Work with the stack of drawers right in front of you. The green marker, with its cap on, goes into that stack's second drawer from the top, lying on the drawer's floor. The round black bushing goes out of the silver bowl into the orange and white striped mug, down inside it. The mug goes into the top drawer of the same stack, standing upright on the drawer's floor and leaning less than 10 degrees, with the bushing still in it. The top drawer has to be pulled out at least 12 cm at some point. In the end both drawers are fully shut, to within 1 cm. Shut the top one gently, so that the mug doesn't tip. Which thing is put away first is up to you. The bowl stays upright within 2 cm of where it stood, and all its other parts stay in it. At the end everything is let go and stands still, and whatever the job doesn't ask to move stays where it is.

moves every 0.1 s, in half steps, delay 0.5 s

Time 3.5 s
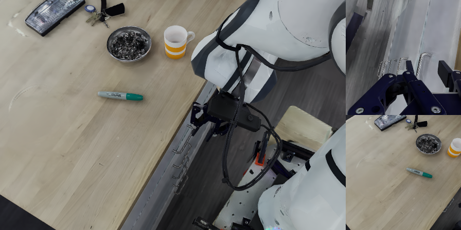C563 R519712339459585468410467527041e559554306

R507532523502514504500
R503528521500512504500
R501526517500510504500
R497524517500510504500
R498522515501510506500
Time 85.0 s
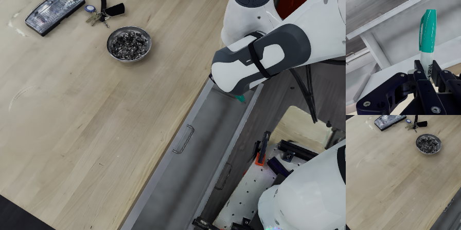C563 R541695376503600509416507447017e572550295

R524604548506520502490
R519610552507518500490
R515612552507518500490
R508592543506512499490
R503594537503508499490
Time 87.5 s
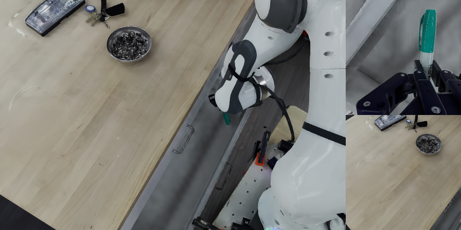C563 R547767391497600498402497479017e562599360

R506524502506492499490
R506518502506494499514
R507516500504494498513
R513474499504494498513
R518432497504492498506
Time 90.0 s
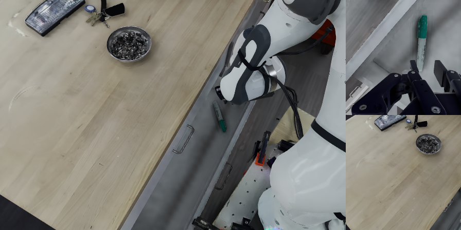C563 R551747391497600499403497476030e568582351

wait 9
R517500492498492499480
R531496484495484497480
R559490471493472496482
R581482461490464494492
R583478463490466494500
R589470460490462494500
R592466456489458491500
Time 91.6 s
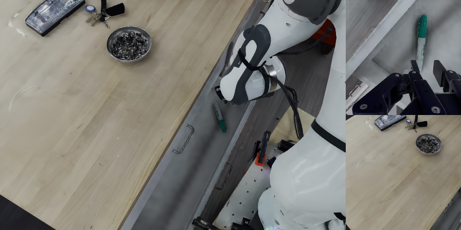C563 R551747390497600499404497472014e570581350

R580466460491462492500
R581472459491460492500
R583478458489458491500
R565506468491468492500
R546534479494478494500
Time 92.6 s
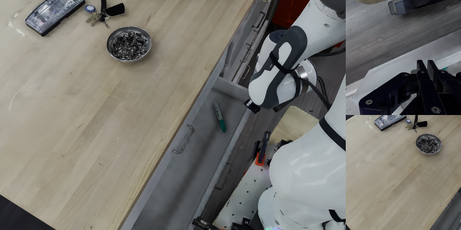C563 R574745378504599490421497439010e579578348

R482518529
R481510530501500498500
R474508531503500499500
R456510536509496508500
R437510540514492516500
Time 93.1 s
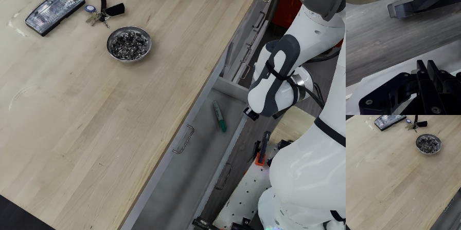C563 R573755377504599488424496436010e577585353

R415512545520488529500
R400512546526482538500
R391514545529480544500
R392514540529478547500
R391512538528476549500
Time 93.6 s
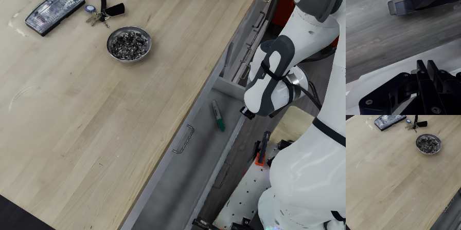C563 R568756380502600492425496434010e577588355

R391512538528476549500
R395510538528478546500
R400510538525480542500
R411510536519484533500e564578515
R420508532514488526500e548564509
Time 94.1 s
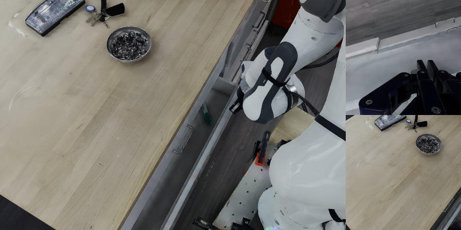C563 R553756385481598506433491426010e582594358

R433504531510492518500
R446500530509494513500
R451500528505496508500
R455500526504498505500
R455500526
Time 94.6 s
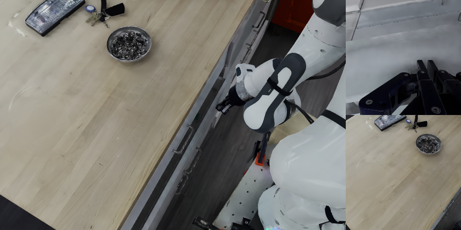C563 R540758389460591515444488418010e592604361

R455500526
R462500523e494512506
R468500520e500512504
R476500516
R474498514
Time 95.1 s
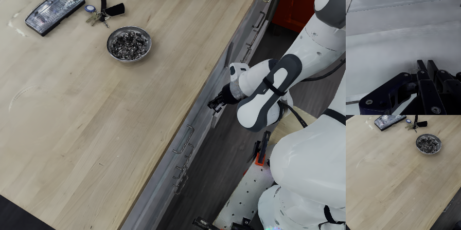C563 R534758392457589516445488417010e594608362

R495470511503496499540
R516442505504496493540
R535414501506494487540
R552392493506492480538
R567384483506492475529
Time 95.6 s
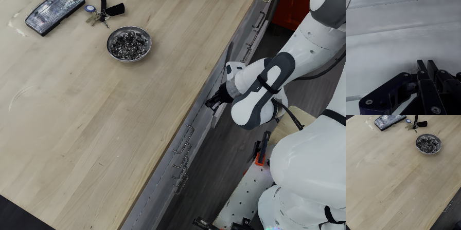C563 R532758393457589516445489417010e592607362

R580384475504492472520
R586386469502492471511
R586388469500492469500
R588388470500492469500
R589388468502490471500
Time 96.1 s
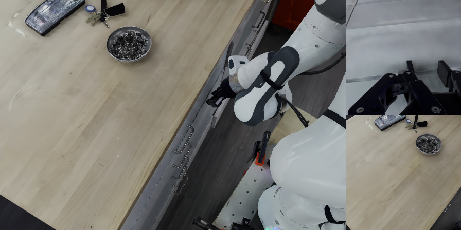C563 R536748395461590520447495416049e591597357

R590388467502490471500
R588388466504490472500
R569418470502492478500
R549446474501496484500
R530474479499496487500
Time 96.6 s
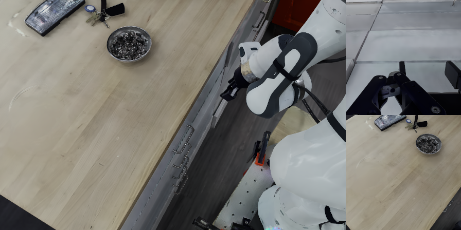C563 R548730393474594521449505414060e588576344

R515488484498496492500
R511494490497496493500
R509496494499496494500
R508494498
R509494501
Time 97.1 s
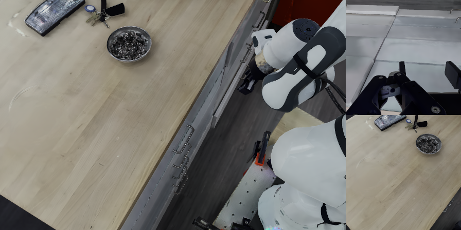C563 R558717390483596523453512413060e588563328

R509496501
R506498502
hold
hold
hold
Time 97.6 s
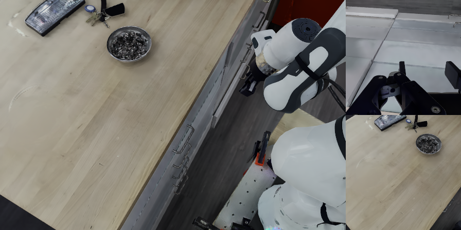C563 R558717389484596522455513411060e587562327

hold
hold
hold
hold
hold
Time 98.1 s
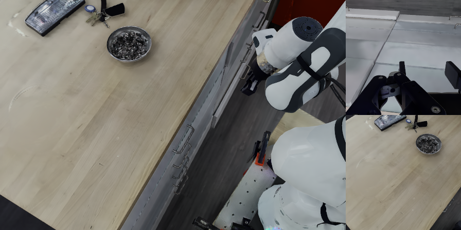C563 R560716389485596522454513412060e587561326

hold
hold
hold
hold
hold
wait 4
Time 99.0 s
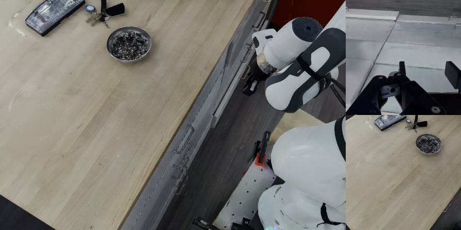C563 R559716389485596522455513412060e587561326

done
